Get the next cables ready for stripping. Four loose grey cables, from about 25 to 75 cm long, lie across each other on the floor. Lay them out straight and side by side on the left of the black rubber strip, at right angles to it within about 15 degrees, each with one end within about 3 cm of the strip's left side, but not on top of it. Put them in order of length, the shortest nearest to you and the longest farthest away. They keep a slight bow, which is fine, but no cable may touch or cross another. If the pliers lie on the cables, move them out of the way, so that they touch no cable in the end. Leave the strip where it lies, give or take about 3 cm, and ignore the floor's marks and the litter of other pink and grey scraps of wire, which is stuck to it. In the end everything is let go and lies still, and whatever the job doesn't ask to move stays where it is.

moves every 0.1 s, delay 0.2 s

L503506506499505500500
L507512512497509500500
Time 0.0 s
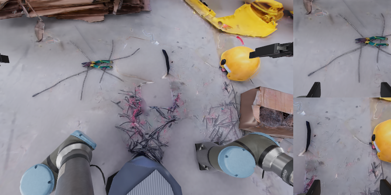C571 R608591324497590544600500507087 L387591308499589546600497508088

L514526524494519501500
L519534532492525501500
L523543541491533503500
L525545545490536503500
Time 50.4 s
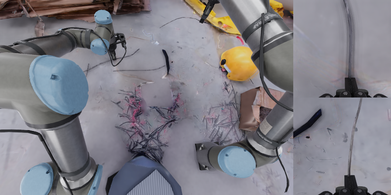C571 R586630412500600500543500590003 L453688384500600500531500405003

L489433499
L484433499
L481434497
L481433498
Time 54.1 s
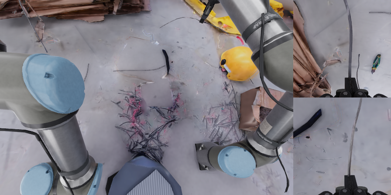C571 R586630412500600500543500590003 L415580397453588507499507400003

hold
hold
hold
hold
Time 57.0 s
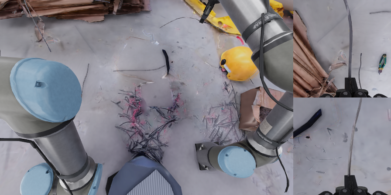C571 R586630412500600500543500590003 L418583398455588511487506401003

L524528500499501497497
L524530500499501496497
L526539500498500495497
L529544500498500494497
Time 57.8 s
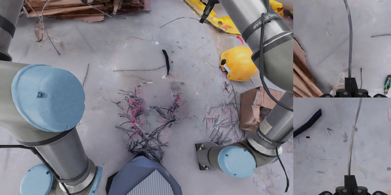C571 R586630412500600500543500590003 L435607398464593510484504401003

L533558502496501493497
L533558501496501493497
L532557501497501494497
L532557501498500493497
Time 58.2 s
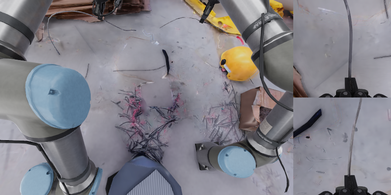C571 R586630412500600500543500590003 L446627399472596506483501401003

L531555501498500492497
L531554501498500491497
L530553501498500491497
L531553501498500492497
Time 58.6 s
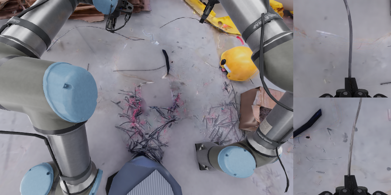C571 R586630412500600500543500590003 L458647399480598503483500401003

L531553501498500492497
L531553501498500491497
L529550501499500491497
L528547501499500492497
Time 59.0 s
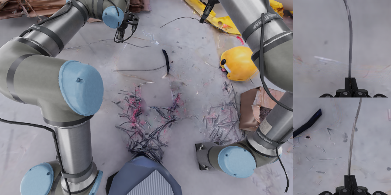C571 R586630412500600500543500590003 L469666400491600501483499401003

L524536500499500495497
L521527500499500497497
L518519500
L519517501
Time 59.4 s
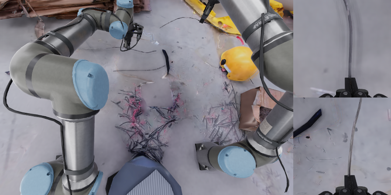C571 R586630412500600500543500590003 L478681400500600500483500401003

L518515501
L517513501
L510508501
L504504501
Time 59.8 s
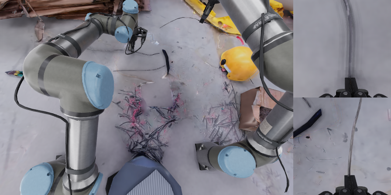C571 R586630412500600500543500590003 L485687400500600499483499401003

hold
hold
L500500500500500500521
L500500500500500500521
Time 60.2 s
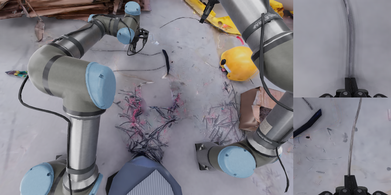C571 R586630412500600500543500590003 L486689401500600499483499402003

L500500500500500500521
L500500500500500500510
hold
hold
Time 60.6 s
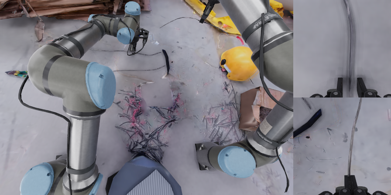C571 R586630412500600500543500590003 L487689401500600500483500402024

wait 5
L500491500
L500481500
L498461499
L496445499
L486443492501495500500
L478449486501489500500
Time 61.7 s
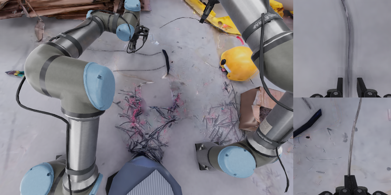C571 R586630412500600500543500590003 L486681400500600499483499402024

L465466476500477500500
L458477471500469500500
L449490464500463500500
L446493463501463500500
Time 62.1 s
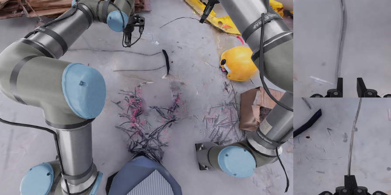C571 R586630412500600500543500590003 L478666395500600499500499400024

L443497461501463500500
L443497461501463500500
L443497460500463500500
L443497461500463500500
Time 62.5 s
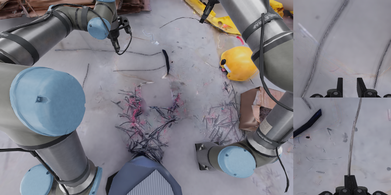C571 R586630412500600500543500590003 L458665381500600500545499411024

L444498461500463500500
L444498461501463500500
L445498461501464500500
L445499462500464500500
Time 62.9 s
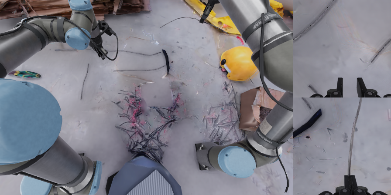C571 R586630412500600500543500590003 L438665367500600500581499441024

L455506469500470500500
L463512475500475500500
L473528481501487500500
L474540482500494500500
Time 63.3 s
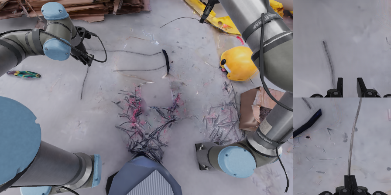C571 R586630412500600500543500590003 L420666354500600500598499479024

L481546487
L485544489
L493532494
L496524496
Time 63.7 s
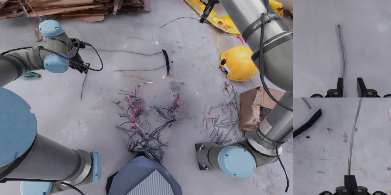C571 R586630412500600500543500590003 L411679349501600500599499487024

L499511499
L499506499
hold
hold
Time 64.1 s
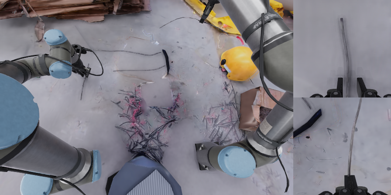C571 R586630412500600500543500590003 L410687348501600500599499487024

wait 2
L500501499
L500502499
L500502499
L500503499
L501503499
L501503499
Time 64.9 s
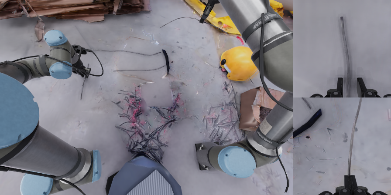C571 R586630412500600500543500590003 L410688347500600500599500487024

L501502499
L500502499
L500502500
L500502500
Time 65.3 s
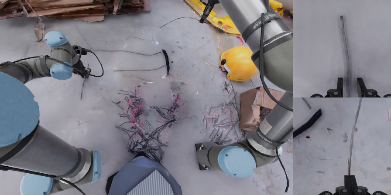C571 R586630412500600500543500590003 L410689347500600500599500487024

L500502500
L500502500
L500502500
L500502500
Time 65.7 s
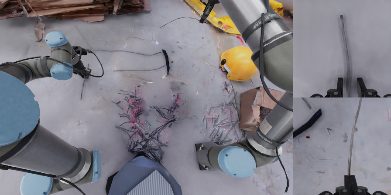C571 R586630412500600500543500590003 L410689347500600500599500487024

hold
L500502500
L500502500
L500502500
L500502500
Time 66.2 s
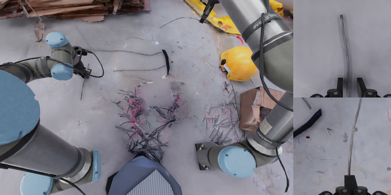C571 R586630412500600500543500590003 L410690347500600500599500487024

hold
L500502500
L500500500
hold
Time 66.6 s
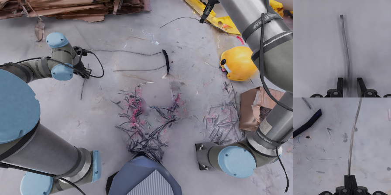C571 R586630412500600500543500590003 L410690347500600500599500487024

L500499499
hold
L500499500500500500476
L500499500500500500476
L500499500500500500476
L501500500500500500491
